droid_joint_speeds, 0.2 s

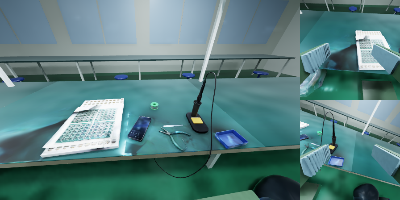R joints 149 25 -53 -126 125 94 30, 260 -473 271, 93 0 -36, 11 -95 28, 86. L joints -127 27 70 -139 -110 73 -54, 416 469 266, 78 1 -63, 1 -100 0, 86. Torso joints 430. Base. Head -6 30. Camera 129 -7 387, 85 -10 -52, -12 -99 0

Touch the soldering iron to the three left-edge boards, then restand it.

[0.00, 0.00, 0.00, 0.00, 0.00, 0.00, 0.00, 0.00, 0.00, 0.00, 0.00, 0.00, 0.00, 0.00, 0.00, 0.01, 0.000, 0.040, 0.028, 0.01, 0.00, 0.00]
